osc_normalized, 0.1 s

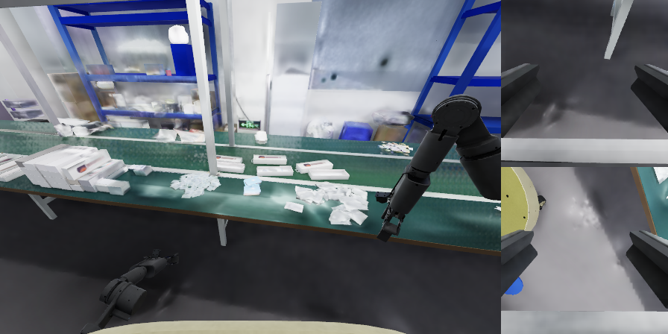R 452 -401 198, 0 0 -100, 77 -64 0, 78. L 588 402 -173, 72 -1 -69, 2 -100 3, 78. Base. Head 0 32. Camera 110 -1 626, 85 0 -52, 0 -100 0

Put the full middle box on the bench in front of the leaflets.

[0.000, 0.000, 0.000, 0.000, 0.000, 0.000, -1.00, 0.000, 0.000, 0.000, 0.000, 0.000, 0.000, -1.00, 0.028, -0.013, 0.010, 0.000, 0.000]
